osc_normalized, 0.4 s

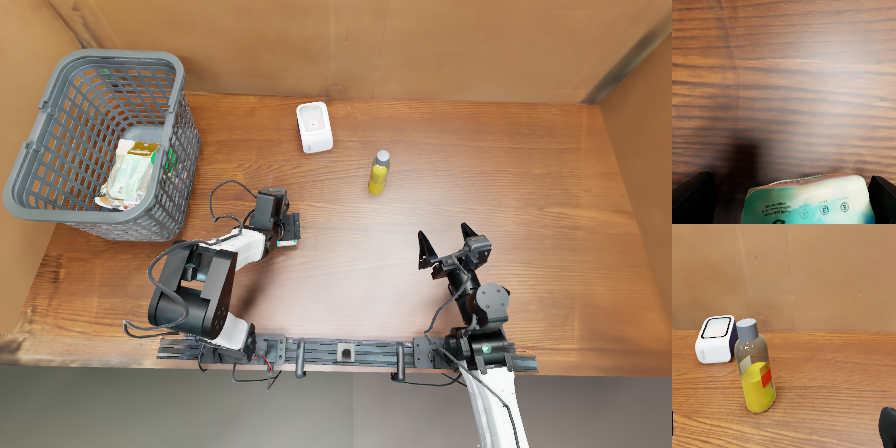R 241 -196 198, 97 26 -4, 25 -96 -12, 98. L 328 184 18, 52 -7 -85, 0 -100 9, 74. Camera -41 38 943, 37 0 -93, 2 -100 1

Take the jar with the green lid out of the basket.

[0.000, 0.000, 0.000, 0.000, 0.000, 0.000, -1.00, 0.000, -0.002, 0.019, -0.001, -0.004, 0.000, -0.50]
